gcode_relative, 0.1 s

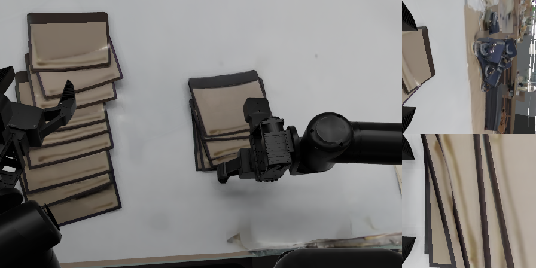R 298 -79 1, -11 -2 -99, 0 -100 2, 94. L 472 338 196, 93 -24 -29, -24 -97 3, 94. Camera 151 198 863, 28 -20 -94, -6 -98 19

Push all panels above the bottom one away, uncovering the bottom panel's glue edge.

T1 G91 G1 X0.3 Y-0.5 Z-2.0 A-0.4 B-0.3 C0.1 S94.4
